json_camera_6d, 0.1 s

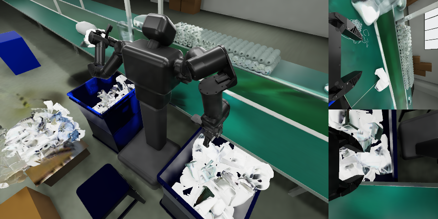R 288 193 938, 22 55 81, 68 -68 28, 75. L -369 -566 1385, 73 11 68, 47 65 -60, 94. Camera 847, 0 -68 -73
{"right": {"position": [0.288, 0.193, 0.938], "rotation": [-0.702, -0.488, 0.518, 0.678, -0.682, 0.276], "gripper": 0.075}, "left": {"position": [-0.369, -0.566, 1.385], "rotation": [0.504, -0.754, -0.421, 0.465, 0.648, -0.603], "gripper": 0.094}}

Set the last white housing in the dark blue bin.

{"right": {"position": [0.322, 0.141, 0.969], "rotation": [-0.844, -0.300, 0.445, 0.463, -0.826, 0.321], "gripper": 0.076}, "left": {"position": [-0.369, -0.566, 1.385], "rotation": [0.504, -0.754, -0.421, 0.465, 0.648, -0.603], "gripper": 0.094}}
